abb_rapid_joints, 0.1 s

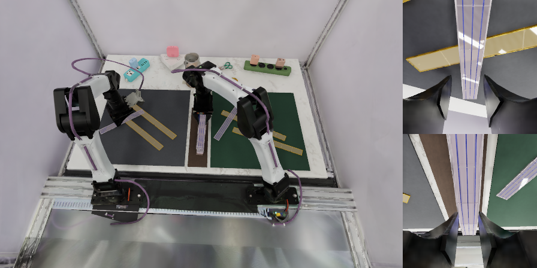R joints 38 129 116 -78 1 43, 307 -30 81, -1 0 -100, -7 -100 0, 27. L joints 5 114 80 -55 0 63, 346 369 25, 0 0 -100, -84 -54 0, 44. Camera -199 -35 866, 49 1 -87, 1 -100 -1
T_ROB_R: MoveAbsJ [37.8,129.2,116.5,-78.2,0.7,42.7], vmax, fine, tool0;
T_ROB_R: g_MoveTo 27.1;
T_ROB_L: MoveAbsJ [5.4,113.9,79.9,-55.3,-0.2,62.9], vmax, fine, tool0;
T_ROB_L: g_MoveTo 43.9;

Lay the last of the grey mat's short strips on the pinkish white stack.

T_ROB_R: MoveAbsJ [38.1,130.1,115.0,-76.4,0.8,43.1], vmax, fine, tool0;
T_ROB_R: g_MoveTo 20.6;
T_ROB_L: MoveAbsJ [5.6,114.6,78.3,-54.4,-0.3,63.4], vmax, fine, tool0;
T_ROB_L: g_MoveTo 44.9;
